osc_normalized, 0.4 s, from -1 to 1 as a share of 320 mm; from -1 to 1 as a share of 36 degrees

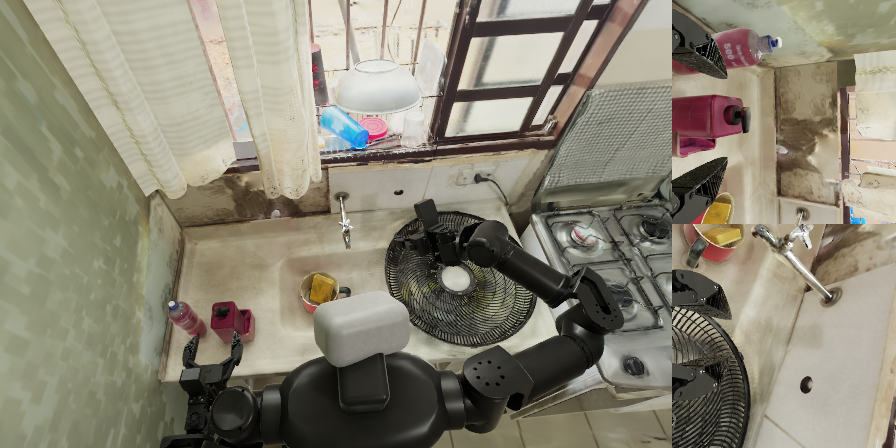R 519 -196 192, 64 28 -71, 41 -91 0, 42. L 259 367 181, 98 1 -21, 1 -100 0, 92. Camera -116 37 1213, 56 -2 -83, -7 -100 -2

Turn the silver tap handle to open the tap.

[0.005, 0.043, 0.012, 0.016, 0.027, 0.014, 0.08, 0.000, 0.001, 0.002, 0.000, 0.000, 0.000, -1.00]
